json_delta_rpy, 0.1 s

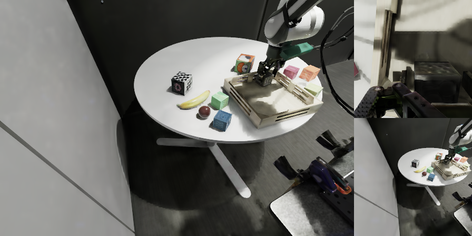R 619 -146 45, -2 0 -100, 2 100 0, 74. Camera 146 532 534, 65 -26 -71, -43 -90 -7

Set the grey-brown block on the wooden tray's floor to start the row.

{"arm": {"position": {"x": 0.5, "y": -0.3, "z": 0.1}, "grip": 0.40}}
